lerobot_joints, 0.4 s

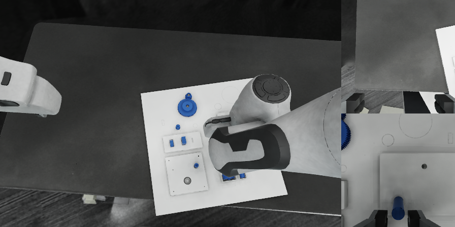R joints 22 12 -5 -157 4 168 48, 377 -142 74, 0 0 -100, 18 -98 0, 22. L joints 6 -37 9 -156 7 121 57, 329 344 325, 1 1 -100, -4 -100 -1, 78. Camera 150 41 807, 35 1 -94, 3 -100 0
{"right_j1.pos": 21.6, "right_j2.pos": 12.0, "right_j3.pos": -4.7, "right_j4.pos": -156.5, "right_j5.pos": 4.2, "right_j6.pos": 168.4, "right_j7.pos": 47.9, "right_grip.pos": 28, "left_j1.pos": 6.4, "left_j2.pos": -36.9, "left_j3.pos": 8.7, "left_j4.pos": -156.5, "left_j5.pos": 6.7, "left_j6.pos": 120.6, "left_j7.pos": 57.3, "left_grip.pos": 100}

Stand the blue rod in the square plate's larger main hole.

{"right_j1.pos": 20.3, "right_j2.pos": 16.1, "right_j3.pos": -3.3, "right_j4.pos": -155.6, "right_j5.pos": 5.4, "right_j6.pos": 171.6, "right_j7.pos": 46.7, "right_grip.pos": 38, "left_j1.pos": 6.4, "left_j2.pos": -36.9, "left_j3.pos": 8.7, "left_j4.pos": -156.5, "left_j5.pos": 6.7, "left_j6.pos": 120.6, "left_j7.pos": 57.3, "left_grip.pos": 100}
